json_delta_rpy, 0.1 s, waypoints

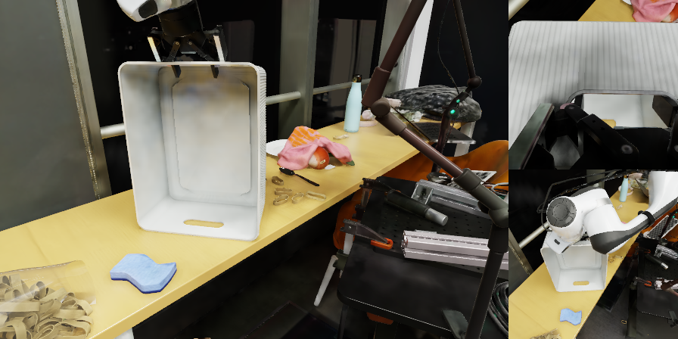R 684 205 351, 17 -54 -82, -95 -31 1, 80. Camera 231 794 430, 44 -82 -38, -88 -47 0

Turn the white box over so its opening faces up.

{"arm": {"position": {"x": -1.3, "y": 2.2, "z": 0.0}, "rotation": {"roll": -0.1, "pitch": 0.0, "yaw": -0.2}, "grip": 1.00}}
